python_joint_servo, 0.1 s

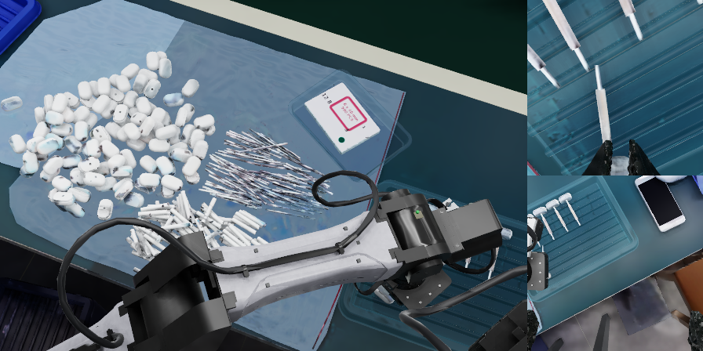R joints -42 77 100 -84 -6 -12, 219 -350 312, 42 -24 -88, -48 -88 1, 94. L joints -51 145 133 -68 0 -21, 340 -230 34, 11 -13 -99, -50 -86 6, 13. Camera 66 -131 890, 38 15 -91, 37 -93 0
right.servo_j([-0.736, 1.341, 1.740, -1.473, -0.101, -0.216])
right.gripper.move(0.094)
left.servo_j([-0.882, 2.538, 2.328, -1.184, 0.003, -0.363])
left.gripper.move(0.013)

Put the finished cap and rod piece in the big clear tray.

left.servo_j([-0.882, 2.539, 2.453, -1.300, 0.007, -0.369])
